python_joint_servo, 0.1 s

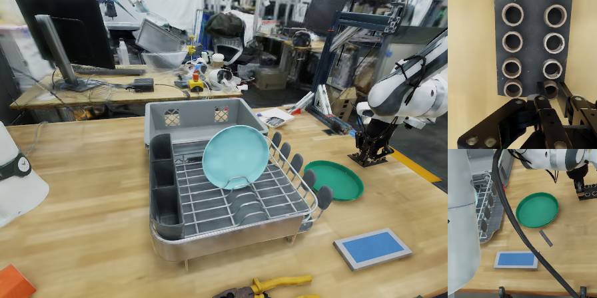R joints -5 42 -5 -108 7 151 -113, 611 -105 21, 0 0 -100, -99 -13 0, 18. Camera 125 539 480, 79 -20 -58, -21 -98 5
arm.servo_j([-0.081, 0.734, -0.081, -1.892, 0.129, 2.628, -1.978])
arm.gripper.move(0.018)

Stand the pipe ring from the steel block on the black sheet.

arm.gripper.move(0.034)
